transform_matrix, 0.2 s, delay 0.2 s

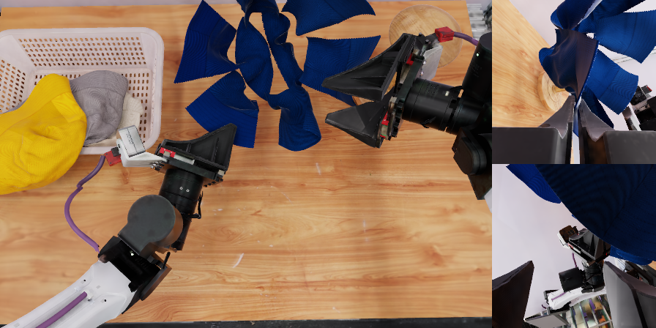R 390 -124 310, 45 85 -28, -26 -17 -95, 72. L 379 31 231, 96 -29 -1, -10 -36 93, 4. Camera 149 1 823, 28 0 -96, -2 -100 0
right matrix: 0.851 -0.263 0.453 0.390 -0.504 -0.175 0.846 -0.124 -0.143 -0.949 -0.282 0.310; gripper: 0.072
left matrix: 0.267 -0.100 0.958 0.379 0.888 -0.361 -0.285 0.031 0.374 0.927 -0.008 0.231; gripper: 0.004

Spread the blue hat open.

right matrix: 0.905 -0.221 0.364 0.394 -0.395 -0.114 0.912 -0.095 -0.160 -0.969 -0.190 0.325
left matrix: 0.303 -0.100 0.948 0.371 0.945 0.158 -0.286 0.038 -0.121 0.982 0.143 0.273; gripper: 0.000
